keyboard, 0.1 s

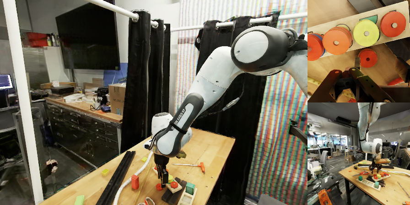R 34 558 609, 2 100 -3, 22 -4 -97, 55. Camera 606, 0 25 97, 100 1 0

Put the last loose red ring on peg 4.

> f1
